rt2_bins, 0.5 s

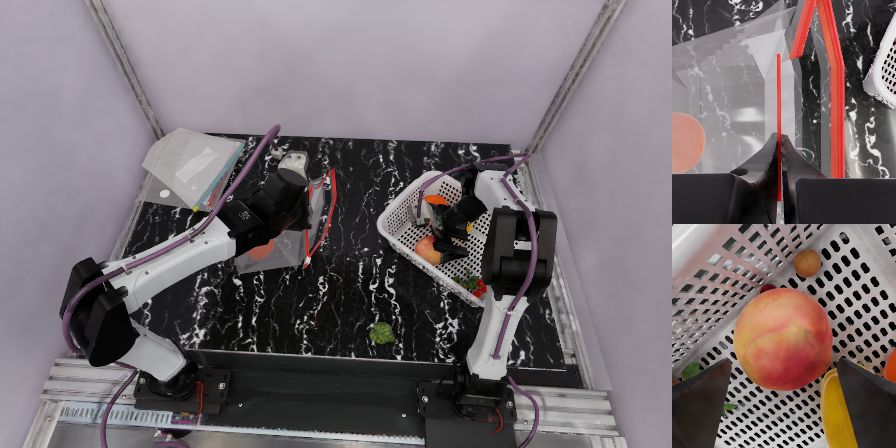R 362 -264 67, -11 49 -87, 98 19 -1, 85. L 337 61 219, 78 -23 -58, -17 -97 16, 2. Camera -188 -42 967, 55 4 -83, 6 -100 0

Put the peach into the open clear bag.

0 127 134 117 128 128 128 6 128 128 128 128 128 128 255
